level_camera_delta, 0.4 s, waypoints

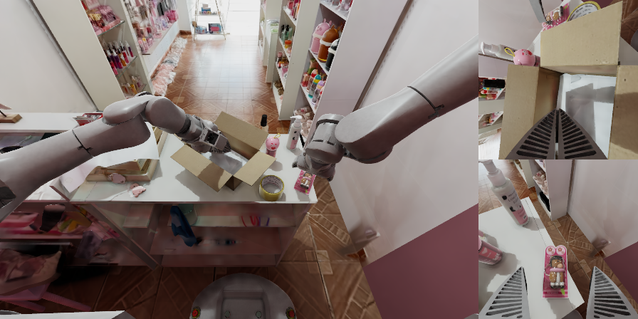R 266 546 444, 24 86 44, 88 0 -48, 119. L -43 514 529, 46 78 42, -40 61 -69, 1. Base. Head 0 47. Camera 624, 0 74 68, 100 0 0

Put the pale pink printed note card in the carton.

R500500500500500502500 L500521500501501500499 B499500500 E500499
